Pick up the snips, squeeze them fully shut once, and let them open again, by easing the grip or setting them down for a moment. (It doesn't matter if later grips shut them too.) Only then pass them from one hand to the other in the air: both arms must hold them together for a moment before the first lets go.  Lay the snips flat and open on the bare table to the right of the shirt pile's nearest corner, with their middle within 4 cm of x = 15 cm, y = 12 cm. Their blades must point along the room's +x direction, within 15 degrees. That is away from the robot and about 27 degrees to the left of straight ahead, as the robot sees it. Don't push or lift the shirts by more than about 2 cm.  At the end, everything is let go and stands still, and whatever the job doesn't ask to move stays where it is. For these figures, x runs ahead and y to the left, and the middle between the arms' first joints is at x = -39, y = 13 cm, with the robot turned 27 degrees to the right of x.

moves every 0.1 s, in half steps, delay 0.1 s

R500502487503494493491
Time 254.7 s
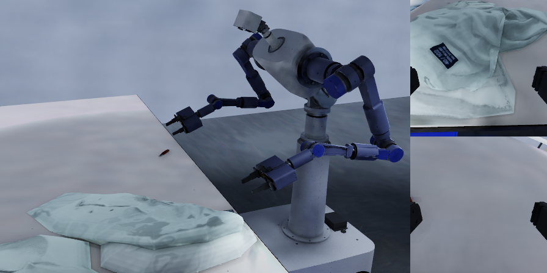C520 R452686791413537466455471584082e586666865 L537673598412535469467501594082e683659651

R502506471506486483491
R501508451510474472486
R500514436514464463489
R501520430517460461486
R502524432517460459489
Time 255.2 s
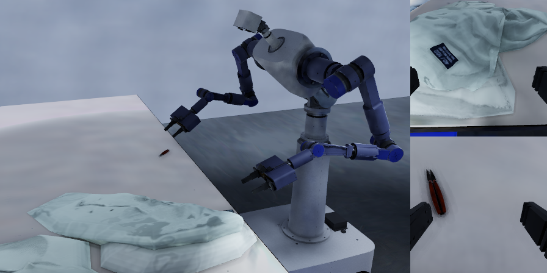C520 R452690778437561453430480569061e558666872 L537673598412535469467501594082e683659651

R501530439515462459487
R498534444515462461490
R499532463511472470495
R499524480508480479500
R503516493506488489500
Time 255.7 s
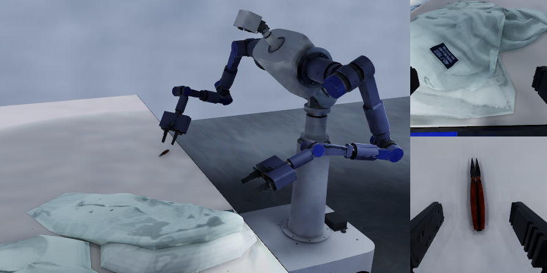C520 R451698766471580448411498546050e527663869 L537673598412535469467501594082e683659651

hold
R506502502
R505502504
R503502503
hold
hold
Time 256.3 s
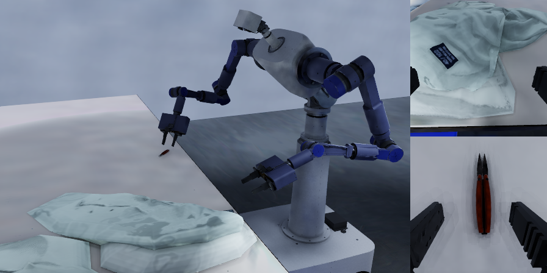C520 R452699765475582448410500543049e524662867 L537673598412535469467501594082e683659651

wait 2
R497504501500500500494
R496510500500500500494
R494516498500500500492
R493520497500498500494
R494522498498498499493
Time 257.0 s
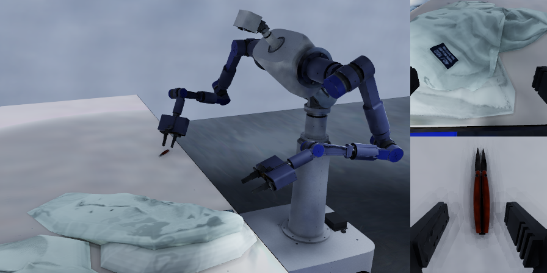C520 R451701765475582448410500543041e524663867 L537673598412535469467501594082e683659651

R496524499498500499494
R498520499
R500514500
R500506500
hold
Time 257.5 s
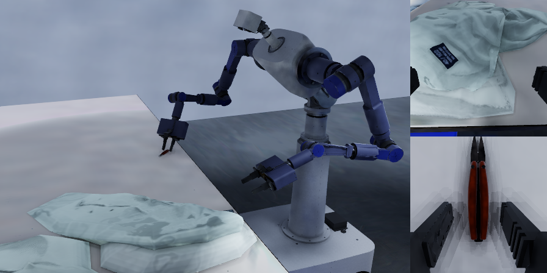C520 R450706765476582447409500542035e526663866 L537673598412535469467501594082e683659651

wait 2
R500502500
R500506500
R500508500
R500500500
R500500500
R502502501
R501498503
R501498503
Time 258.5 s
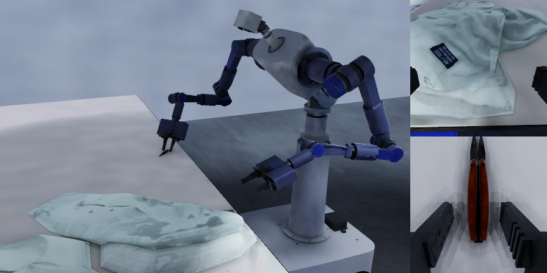C520 R450706765475581447409500542035e526664866 L537673598412535469467501594082e683659651

hold
R502500501500500500477
R502500501500500500477
R500500500500500500488
R500500500500500500495
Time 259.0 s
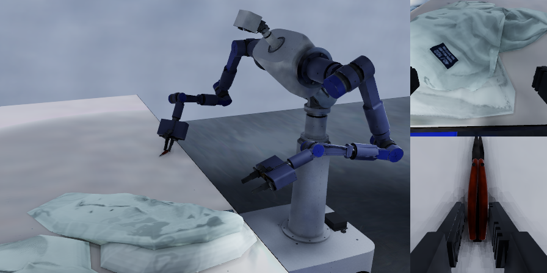C520 R450706765476581447409500542017e526664866 L537673598412535469467501594082e683659651

R500500500500500500495
R500500500500500500495
R500486500500500500505
R500472500
R500454500
R498440499
R498448499500500500490
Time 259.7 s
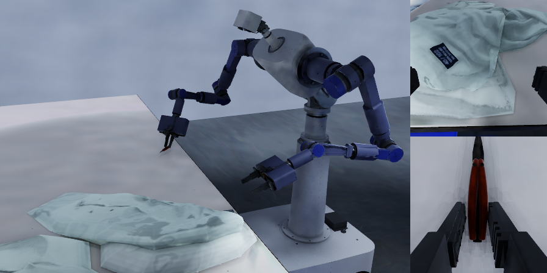C520 R451700765476582448409501542016e524662867 L537673598412535469467501594082e683659651

R498460499
R500480500
R497494501
hold
hold
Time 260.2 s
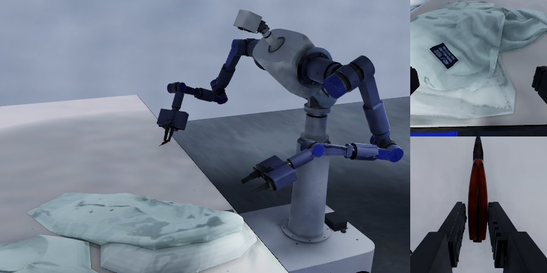C520 R450693765476582447409500542016e521661867 L537673598412535469467501594082e683659651

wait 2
R500512500
R500524500
R500540500
R503552499
R503548499
R502540501
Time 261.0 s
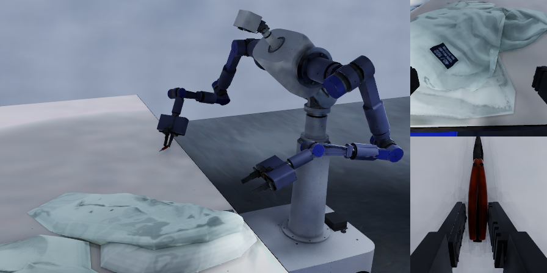C520 R450702765476582448409500542016e524662867 L537673598412535469467501594082e683659651

R500524500
R501512498
R500506500500500500514
R500502500500500500510
hold
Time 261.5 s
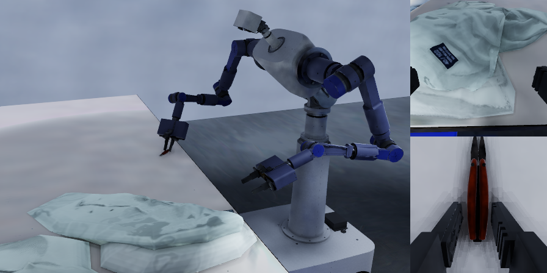C520 R450706765476582448409501542024e526664866 L537673598412535469467501594082e683659651

hold
hold
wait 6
R500500500500500500474
R500500500500500500474
R500500500500500500485
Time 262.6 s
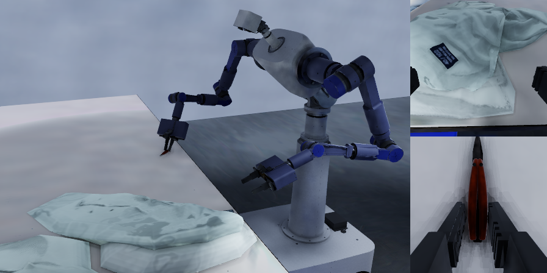C520 R450706765476582448409501542016e526664866 L537673598412535469467501594082e683660651

R500500500500500500485
R500500500500500500485
R500490500 L494498504503500497495
R501478498 L488498510507498494495
R504458482 L473492522512496490492
R509442469 L462490533519496484494
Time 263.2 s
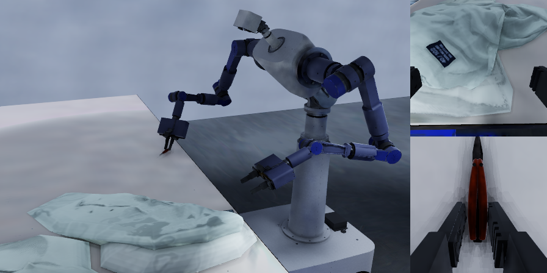C520 R451702764476582448410501543016e524664863 L535673600415542469466498594076e674664650

R516438440502502505490 L448484542527494478492
R523444415504502508490 L439484548531494475494
R530454392503502510490 L429480554533494474492
R534464380503502510490 L423482559536492471493
R537474371505502510490 L418482561536492471492
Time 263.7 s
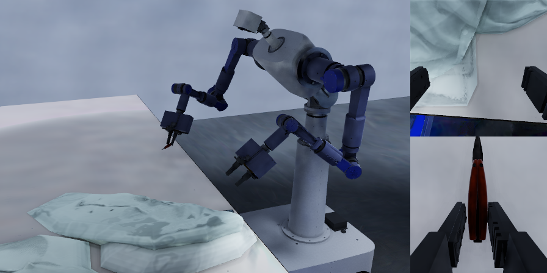C520 R457690744471582451411495545016e520667847 L522672612429567480458482589066e640676649

R538480369505504510490 L417484563537492469494
R541486368504504512490 L419486562537492469492
R541490368506504513490 L419488564537492469493
R541494368507504511490 L421494564537492469491
R541494368505504510490 L422496565539492470494
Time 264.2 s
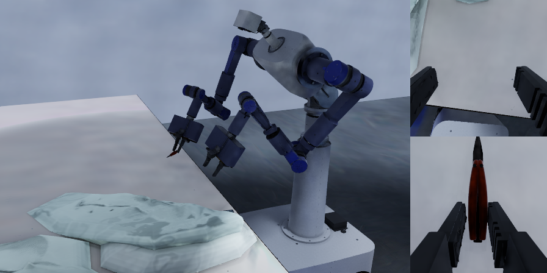C520 R468687707459581458414482548016e523669811 L500671630457590506441467574052e587668651

R540496370504504512490 L424502566537492469492
R539498372504504512490 L426504566537494469494e407440485
R538500380505504510490 L435510561535494470494e426448475
R536498387505504510490 L443518551531494473500
R530498407505502508490 L455522545527494478500
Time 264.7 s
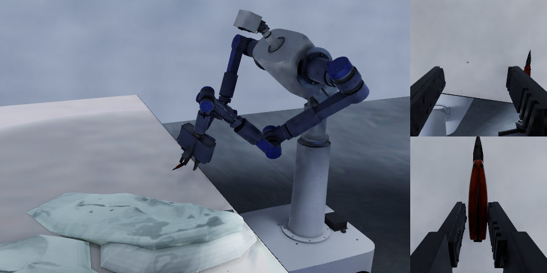C520 R476688678451579463418472551016e529664785 L484675646480593532428464559044e566655651

R525498422504502508490 L468524539524496481500
R516498446502502505490 L482520525516498487500e485488477
R511496466 L493514514509498493500e496498475
R504498484 L499510502
R501500496
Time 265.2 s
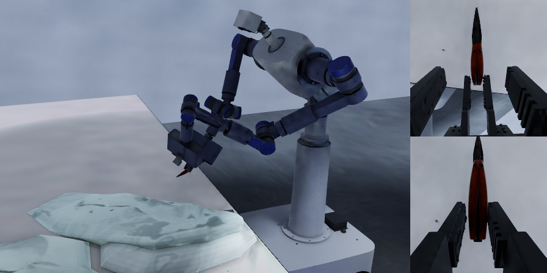C520 R481688663447577466420467551016e534656770 L478679654491588546421465551043e559650647

hold
hold
L499506502
L498512506
L497522509498500499492
L496528511498502499492
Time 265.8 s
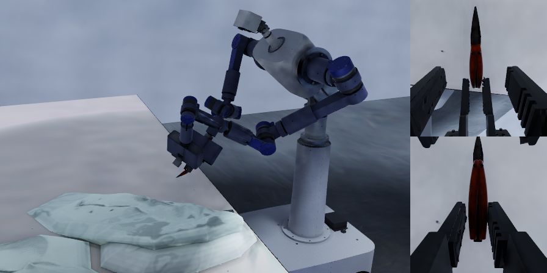C520 R481688663447577466420467551016e534656770 L478682654491588546421465551041e560651647

L498530512500502500492e511510489
L497530514500500500494e511512487
L499526508
L499518508
L500510504500500500468
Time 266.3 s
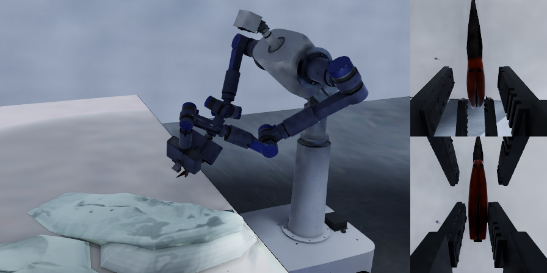C520 R481688663447577466420467551016e534656770 L477689658491588546421465551031e562653646

L499502502500502500469
L500500500500500500482
L500500500500500500487
L500500500500500500487
L500500500500500500487
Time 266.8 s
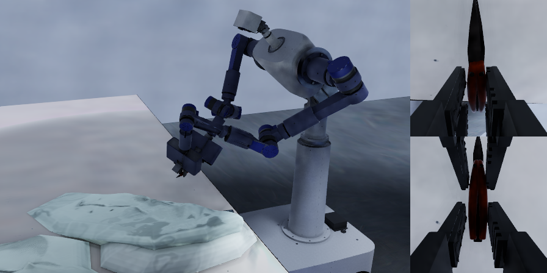C520 R481688663447577466420467551016e534656770 L477689658491588546421466551014e562653646

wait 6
R500500500501500503521
R500500500501500503521
R501498498500500500514
hold
hold
hold
R508488507500500500512
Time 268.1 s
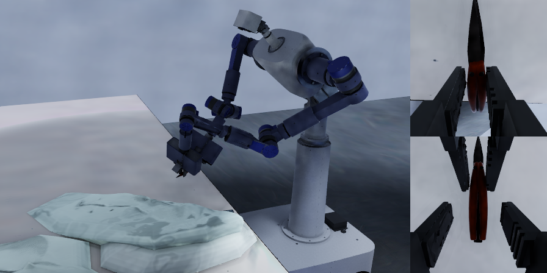C520 R481687663446577466421467551036e534656770 L477689658491588546422465551014e562653646

R516476514500500500512
R520458531500500500513 L511502487496502494490
R524448550500500500508 L524502475493506489490
R512452566500500500512 L542508451487510484490
R502458575500500500508 L556514435484512479490
